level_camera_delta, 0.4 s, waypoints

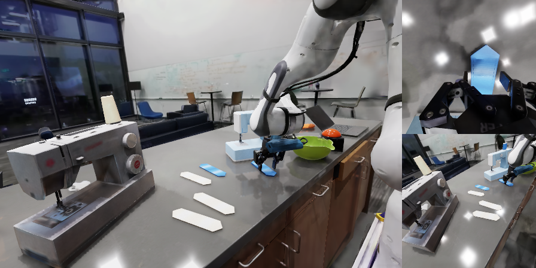R 274 395 824, -5 98 20, -98 -1 -19, 66. Camera 414, -2 25 97, 100 7 0

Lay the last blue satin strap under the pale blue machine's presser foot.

R486444500500489500507
